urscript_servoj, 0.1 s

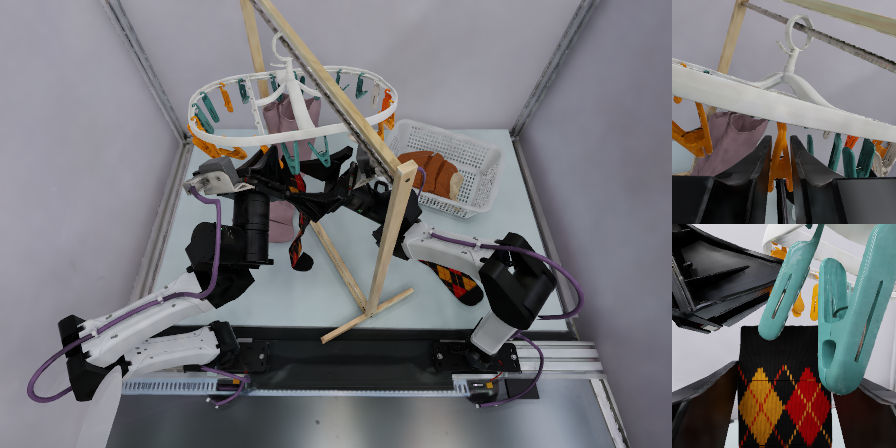R joints 48 95 60 70 -26 22, 250 108 405, 15 84 52, 99 -14 -6, 74. L joints -59 53 53 37 -53 6, 254 152 477, 93 1 37, -14 -91 38, 16. Camera -185 19 967, 51 2 -86, 1 -100 -2
servoj([0.8315, 1.6609, 1.0534, 1.2244, -0.4607, 0.3925]) # right
rq_move(35) # right
servoj([-1.0231, 0.9336, 0.9324, 0.6376, -0.9237, 0.1075]) # left
rq_move(209) # left

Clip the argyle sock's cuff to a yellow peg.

servoj([0.8333, 1.6574, 1.0699, 1.2051, -0.4591, 0.3915]) # right
rq_move(156) # right
rq_move(255) # left
